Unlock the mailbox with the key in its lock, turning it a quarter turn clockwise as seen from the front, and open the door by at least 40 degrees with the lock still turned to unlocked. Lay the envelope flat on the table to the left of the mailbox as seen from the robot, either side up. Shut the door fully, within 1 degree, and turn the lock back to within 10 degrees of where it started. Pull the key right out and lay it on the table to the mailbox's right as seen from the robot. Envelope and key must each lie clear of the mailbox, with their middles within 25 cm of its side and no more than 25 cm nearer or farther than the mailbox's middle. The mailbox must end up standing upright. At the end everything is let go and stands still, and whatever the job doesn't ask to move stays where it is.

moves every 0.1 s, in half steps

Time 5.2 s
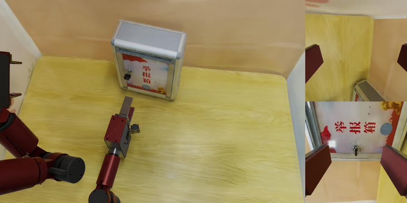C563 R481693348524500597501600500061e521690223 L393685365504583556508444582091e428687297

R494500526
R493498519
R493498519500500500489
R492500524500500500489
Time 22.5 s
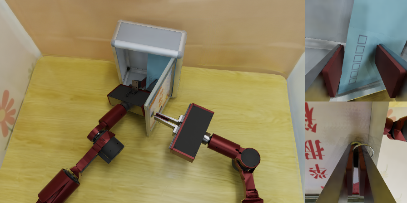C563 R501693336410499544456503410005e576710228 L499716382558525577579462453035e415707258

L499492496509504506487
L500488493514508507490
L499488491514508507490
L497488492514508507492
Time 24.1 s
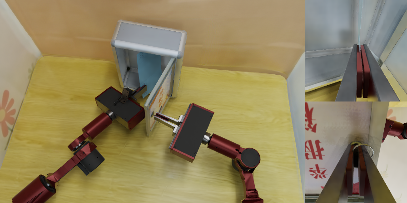C563 R501693336410499544456503410005e576710228 L492708370567516573574479437001e394711255

L484498484500498500500
L482498481
L481500479500496500500
L484498484
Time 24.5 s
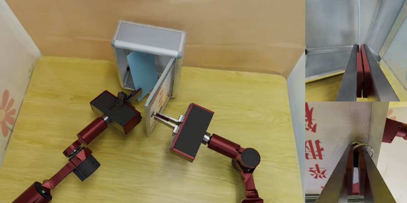C563 R501693336410499544456503410005e576710228 L489707367565515574576480438001e392711251

L486500483
L483498482502498499500
L482498481
L486498483
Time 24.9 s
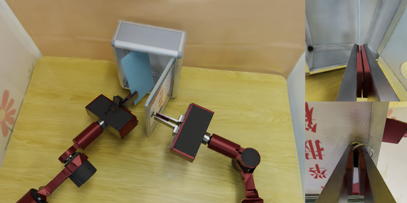C563 R501693336410499544456503410005e576710228 L485707363564514575576479439001e391711246

L484498484500498500500
L482498481
L481498479502498499500
L484498484
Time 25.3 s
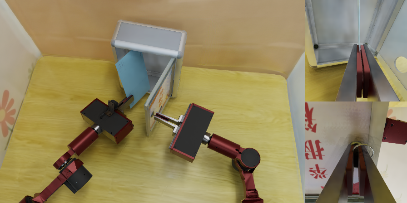C563 R501693336410499544456503410005e576710228 L481706359563513576577479440001e389711240

L484500484500498500500
L482500481
L481502479500498500500
L484500484
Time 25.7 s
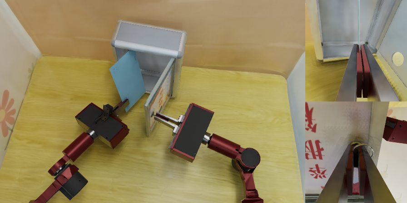C563 R501693336410499544456503410005e576710228 L477705355562513577578479441001e387711234

L484500484500498500500
L482500481502496499500
L481502479
L486502483
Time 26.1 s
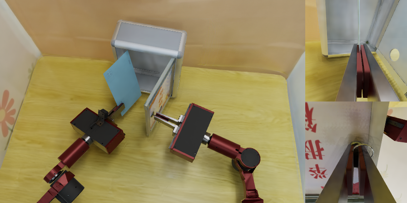C563 R501693336410499544456503410005e576710228 L474705351561512578579479442001e386710228

L485500486
L483500482502498499500
L482500481
L483502482500498500500
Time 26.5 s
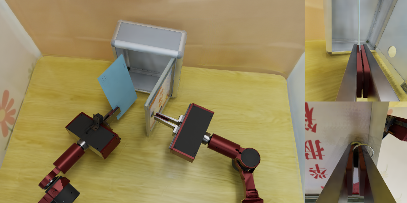C563 R501693336410499544456503410005e576710228 L470705348560511579579479443001e385708223

L485500486
L488502486500498500500
L488502486
L489502488
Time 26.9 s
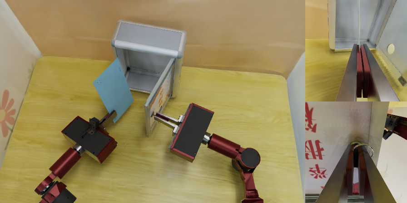C563 R501693336410499544456503410005e576710228 L468705345559511580580479444001e384707219

L490500490500498500500
L490500490
L494502495
L495498496
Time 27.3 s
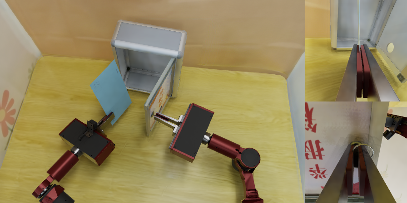C563 R501693336410499544456503410005e576710228 L466705343558511580580479444001e383706216

L494496495
L496496493
L496496493
L494496495
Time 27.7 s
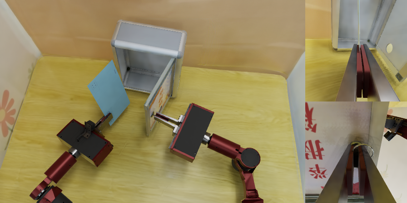C563 R501693336410499544456503410005e576710228 L465704342558511580580479444001e382706215

L495498496
L498498497
L498498497
L497498495
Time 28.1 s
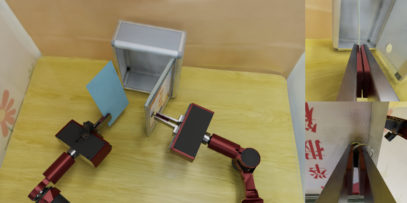C563 R501693336410499544456503410005e576710228 L464703342558511580580479444001e381706214

L497498495
L496498498
L498498497
L498498497
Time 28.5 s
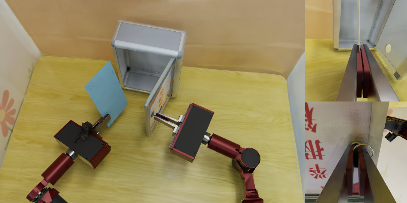C563 R501693336410499544456503410005e576710228 L463703341558511580580479444001e381705214

L498498497
L498498497
L496500498
L496500498
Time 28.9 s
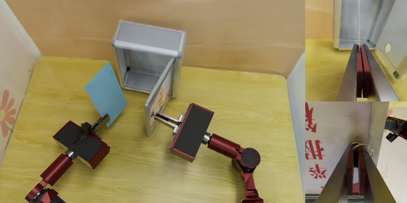C563 R501693336410499544456503410005e576710228 L463703340558511580580479444001e380705213

L498498497
hold
hold
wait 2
L496502501497496495500
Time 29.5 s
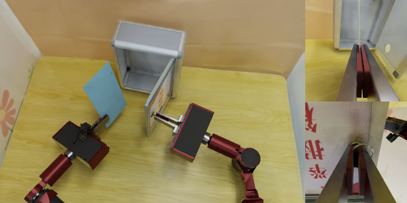C563 R501693336410499544456503410005e576710228 L462702340558511581581478445001e381705212

L491504501490494490500
L487506502483490482500
L483508504480486477500
L482508502479486476500
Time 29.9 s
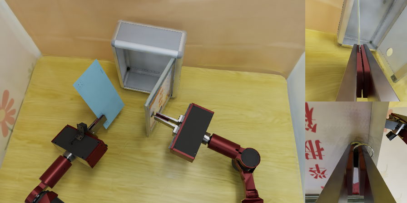C563 R501693336410499544456503410005e576710228 L459704340553513584580461455001e387703208

L482508502479486476500
L482508502477486477500
L482508502477486477500
L481508503479486476500
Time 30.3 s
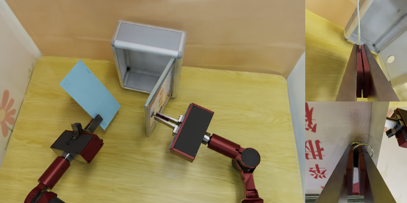C563 R501693336410499544456503410005e576710228 L456705341548518586576443470001e394701203

L482510505479486476500
R497500499 L483510504479486476500
R496500501500504500496 L482508502479486476500
R487500506500512500496 L482508502477486477500
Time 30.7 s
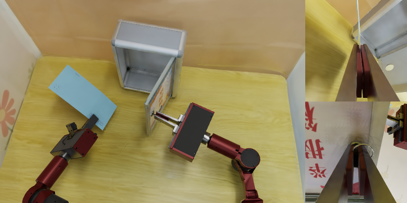C563 R501693337412499547453504412005e575710227 L451708342541525587565424491001e403698201

R477500509500518500496 L482508502477486477500
R475500510500522500496 L482508502479486476500
R475500510500522500496 L482508502479486476500
R475500510500520500496 L483508504479486476500
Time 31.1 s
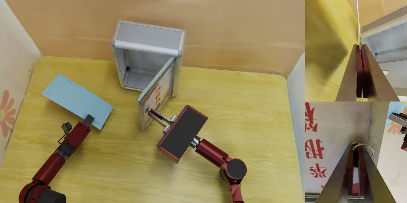C563 R497693340419499559441504419005e567709220 L448709342538532587552415509001e411697200

R476498511500520500496 L483508504479488476500
R477498513498520501496 L482508502478488479500
R477500513498520501496 L481508503478486479500
R478498515500520500496 L483510504479486476500
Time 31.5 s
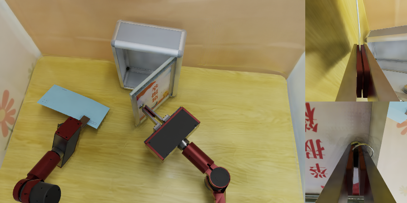C563 R492693343431500572428504431005e555706213 L443712342535542584532410531001e419695202

R477498516500520500496 L483512504479486476500
R478498517500520500496 L488514503486490483500
R480500516498520501496 L492516503490494490500e497504507
R481500518499522503496 L496518501494496495500
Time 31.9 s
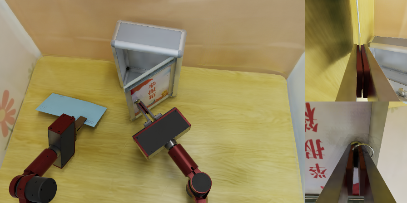C563 R488693347443500582418504443005e544702210 L440715343534546582518411542001e422695205

R482498520501522502496 L498518501
R482498520498520501496 L500512500
R482498520498520501496 L500508500
R485498520501520502496 L500504500500500500520
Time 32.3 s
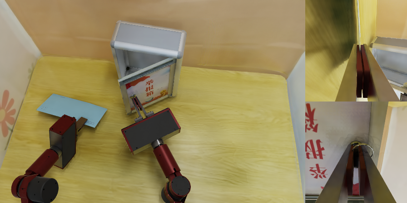C563 R484693351457499590410504457005e539700210 L440717343534546582518411542007e422695205

R485500520499520503496 L500500500500500500520
R490500524498520501496e568534575 L500500500500500500526
R492500524502520496496 L500500500500500500521
R490498524502520499496 L500500500500500500525
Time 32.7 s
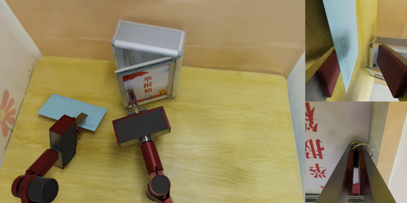C563 R481693356472499596404504472005e549705223 L440717343534546582518411542050e421695205

R490498524502520499496 L500500500500500500521e489504498
R490498524500520500496 L498498494e487502495
R490498524500520500496 L495498489
R490498524500520500496 L493496483
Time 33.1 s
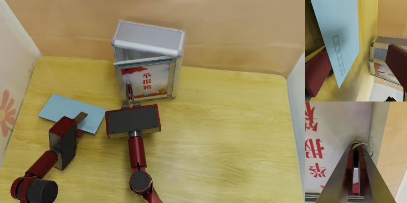C563 R480693362488499599401504488005e542702231 L440717342534546582518411542062e420695203

R492498524500520500496 L491494480
R495498513498512501496 L494498487
R495498513500510500496 L497496488
R495500518500514500496 L495490486
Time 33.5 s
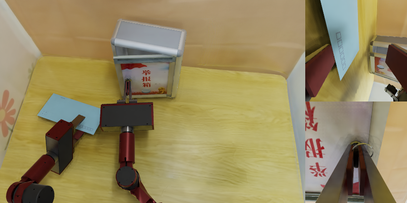C563 R479692365499499600400504499005e535698236 L439716339534546582518411542062e419694200

R494498516500512500496 L494492487
R497498514501510502496 L496490491500500500505
R497498514500510500496 L497488492500500500505
R497498514500512500496 L498488494
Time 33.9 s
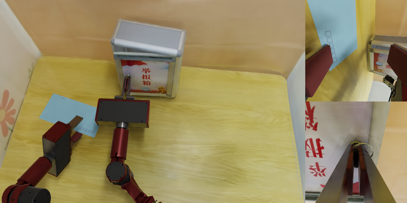C563 R479692369508499600400504508005e530693241 L438714337534546582518411542067e419693198

R498500511500510500496 L498490497e489502498
R497498509500508500496 L498492497e486504497
R500498510501508502496 L499492496
R498500508500506500496 L499492496
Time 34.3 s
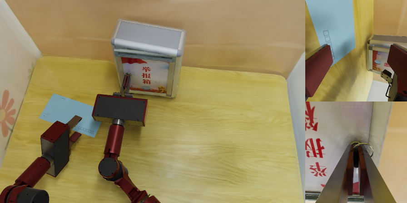C563 R479692371514499599401504514005e526689245 L438712336534546582518411542067e418693198

R498500508500506500496 L498492497
R498500508498506501496 L498492497
R497498507 L499494498
R498498504500504500496 L499496498
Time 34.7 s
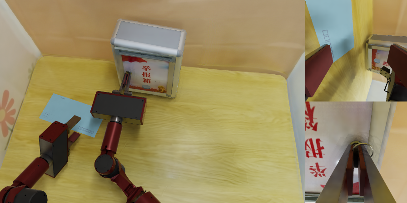C563 R479692372518500598402504518005e524687248 L437710335534546582518411542067e418693198

R499500503 L499496498500500500506e484504498
R499500506 L499496498500500500506e484506498
R499500506501502502496 L501496497
R501500504501504502496 L501496497
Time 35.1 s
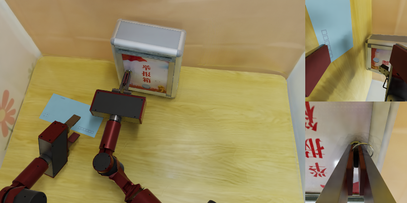C563 R479692373520499598402504520005e523685250 L437709335534546582518411542072e417693198

R499500503 L499498498
R498500504500502500496 L499496498
R499500506500504500496 L499496498
R501500504 L499496498e486506500
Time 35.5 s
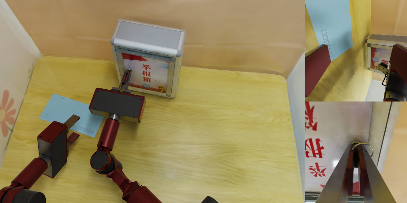C563 R479692374523499597403504523005e521682252 L437708335534546582518411542072e417693197

R499500503498502501496 L499496498e483506500
R501500504 L499496498
R499500506500504500496 L499496498
hold
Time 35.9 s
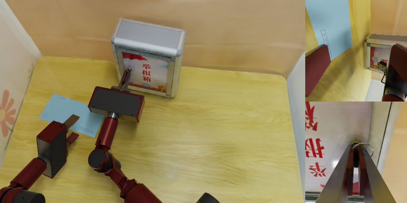C563 R479692375525499597403504525005e520680253 L437707334534546582518411542072e416693197

hold
hold
hold
hold
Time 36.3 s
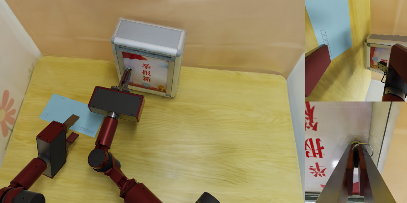C563 R479692375525499597403504525005e519680254 L437707334534546582518411542072e416693197

hold
R500500500493500476496
R500500500487500449496
R500500500482500427496
R500500500478500414496
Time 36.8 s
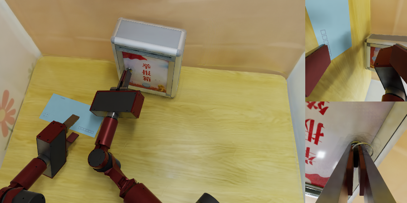C563 R478692375524499597412541522005e519680253 L437707334534546582518411542072e416693197

R500500500477500412496
R500500500478500411496
R500498500479500413496
R500498500478500414496
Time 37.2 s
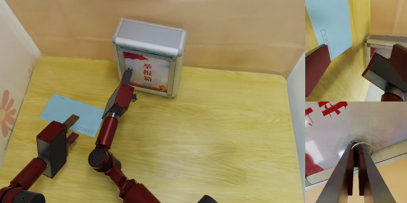C563 R479693375524500597470595508005e518680253 L437707334534546582518411542072e416693197

R500500500482500430496
R500500500487500446496
R501500497493500471496
R499500496
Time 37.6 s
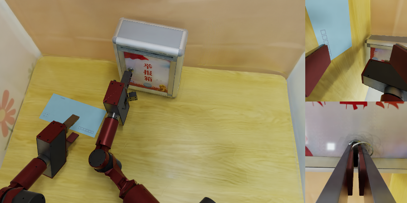C563 R479693375524500597502600499005e518680252 L437707334534546582518411542072e416693197

R497500492
R498498489
R497498488
R497500488
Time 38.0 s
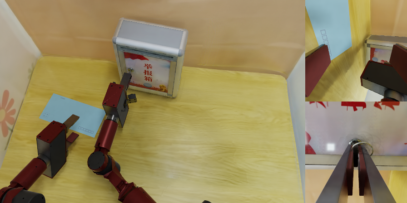C563 R479693373525500597502600499005e518680250 L437707334534546582518411542072e416693197

R498500489
R498500489
R497500492
R497500492
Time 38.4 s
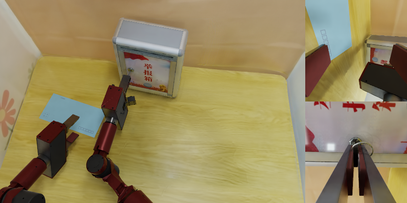C563 R478693371525500597502600499005e518681248 L437707334534546582518411542072e416693197

R499500491
R498500494
R499498496
R498498494
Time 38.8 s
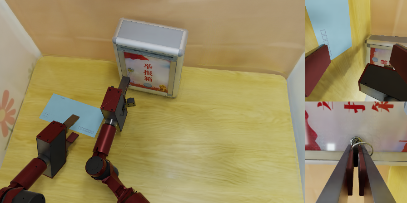C563 R478693370525500597502600499005e518681247 L437707334534546582518411542072e416693197

R498500494
R499500496
R498500494
R498500494
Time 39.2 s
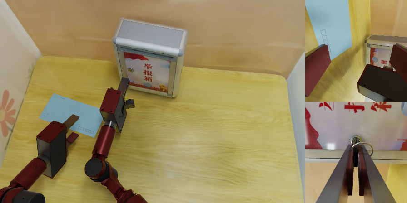C563 R477693368524500597501600499005e517682246 L437707334534546582518411542072e416693197

R498500497
R498498497
R499498496
R498500494
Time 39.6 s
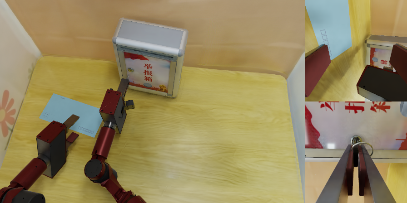C563 R477693367524500597502600499005e517682245 L437707334534546582518411542072e416693197

R498500494
R498500494
hold
hold
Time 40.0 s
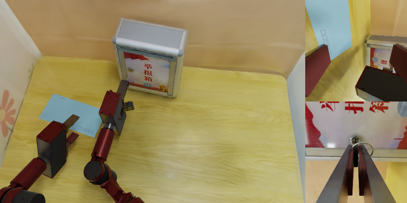C563 R477693366525500597502600499005e517682244 L437707334534546582518411542072e416693197

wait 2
R507500500498502501496e502502499
R528504498493508504496e502504492
R556510493487516506496e502506482
R579520485480522509496e504510473
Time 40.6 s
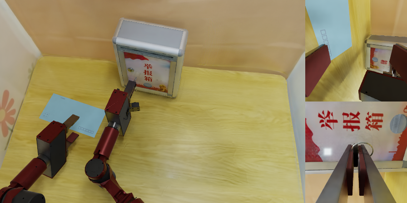C563 R485694365533508594498600492005e517683241 L437707334534546582518411542072e416693197

R596530478473524514496e505514468
R607540469468524517496e506514462
R612552455464524517496e505514458
R608558446462520519496e505512458
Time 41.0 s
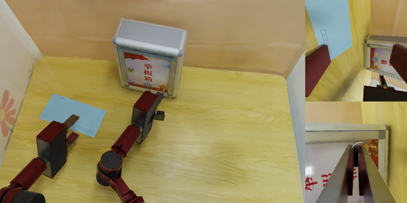C563 R508703357546536581484593468005e518686234 L437707334534546582518411542072e416693197

R601560439461516521496e506512455
R592558435465512524496e505510458
R576552437470508523496e505508458
R562544441475504520496e504506463
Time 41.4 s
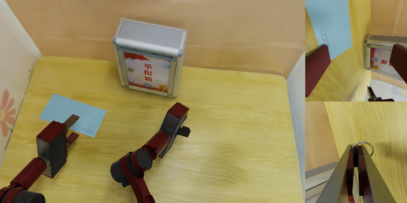C563 R527715344543562565467578447005e520688225 L437707334534546582518411542072e416693197

R548532450481502515496e503504469
R535522462488500511496e503502476
R519512478493500507496e503502486
R507504493e501500497
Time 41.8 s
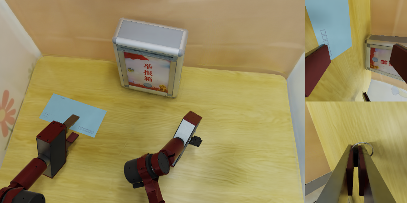C563 R533719337539570560462571441005e520689220 L437707334534546582518411542072e416693197

hold
hold
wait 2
R500508500
R500514500
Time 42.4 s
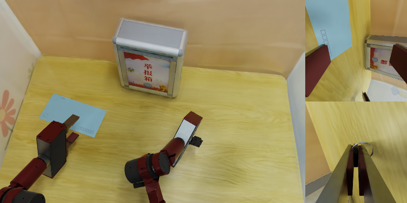C563 R533720337539570559462571441005e520689220 L437707334534546582518411542072e416693197

R500514500
R500512500
R500508500500500500514
R500506500500500500507
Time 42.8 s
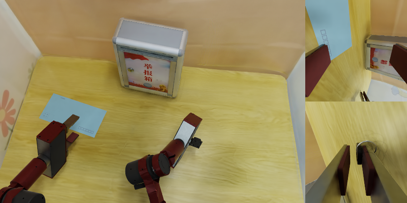C563 R533723337539571559462571441014e521689220 L437707334534546582518411542072e416693197

R500502500500500500508
R500500500500500500510
hold
hold
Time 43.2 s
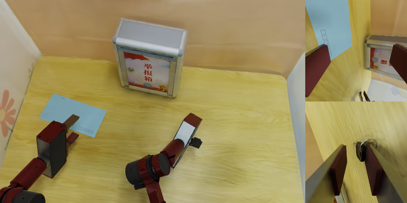C563 R533723337539571559462571441022e521689220 L437707334534546582518411542072e416693197

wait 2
R498498497
R496498493
R492494488
R490490485
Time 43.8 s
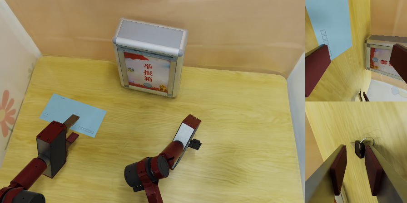C563 R532722335539571559462571441022e521689218 L437707334534546582518411542072e416693197

R493494490
R496492493500500500508
R494486492500500500508
R494482492500500500510
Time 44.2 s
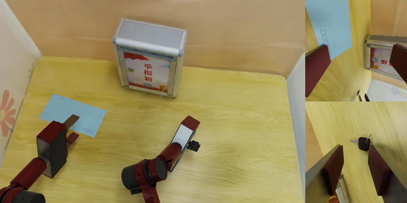C563 R531720334539571559462571441034e520688217 L437707334534546582518411542072e416693197

R496480493500500500508
R496480493500500500509
R496480493500500500508
R496480493500500500510
